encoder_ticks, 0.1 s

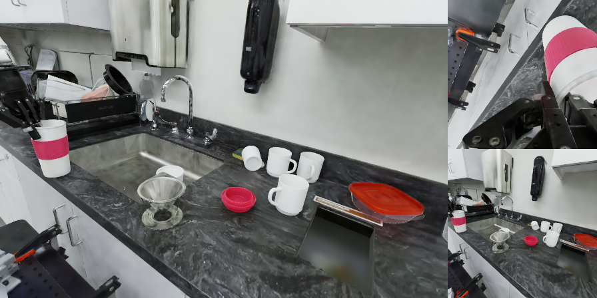R joints 9 -33 49 -154 6 125 107, 251 257 143, 19 -29 -94, 87 50 2, 8. Camera 29 -464 378, 80 47 -38, 53 -84 9
2145,1675,2602,300,2116,3466,3260,8

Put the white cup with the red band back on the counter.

2136,1677,2610,293,2115,3490,3276,1
